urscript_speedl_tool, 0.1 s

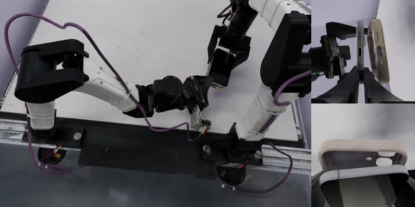R 229 574 413, -7 100 -6, 94 5 -34, 75. L 173 547 323, 93 19 30, -19 98 0, 8. Camera 699, 0 91 41, 100 0 0

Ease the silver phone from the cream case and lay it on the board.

speedl(in_tool([-0.004, 0.001, 0.000, 0.00, 0.00, 0.00]), a=5) # right
rq_move(160) # right
speedl(in_tool([0.006, 0.002, -0.001, 0.00, 0.00, 0.00]), a=5) # left
rq_move(255) # left
